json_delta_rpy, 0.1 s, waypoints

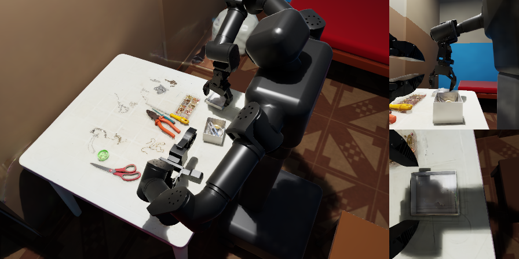R 298 -148 24, 11 -1 -99, -99 12 -11, 94. L 266 144 162, 1 -100 0, 1 0 -100, 25. Camera -81 794 1232, 27 -51 -82, -89 -46 0

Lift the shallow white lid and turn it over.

{"right": {"position": {"x": 0.9, "y": -1.8, "z": -16.0}, "rotation": {"roll": -0.1, "pitch": 0.1, "yaw": 0.0}}, "left": {"position": {"x": -0.3, "y": -0.6, "z": 0.5}, "rotation": {"roll": 0.4, "pitch": -0.1, "yaw": -0.2}, "grip": 0.28}}
